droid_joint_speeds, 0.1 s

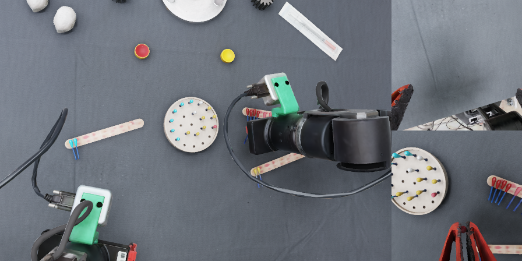R joints 20 150 -54 -34 -82 88, 359 -67 89, 17 22 -96, 20 -96 -18, 3. L joints -14 125 -19 38 86 -91, 198 193 122, 11 -23 -97, -23 -95 20, 99. Camera 300 191 719, 9 -24 -97, -3 -97 24

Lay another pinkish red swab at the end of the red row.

[0.15, -0.10, -1.34, 1.77, 0.00, -0.89, 1.00, 0.00, 0.00, 0.00, 0.00, 0.00, 0.00, 0.00]
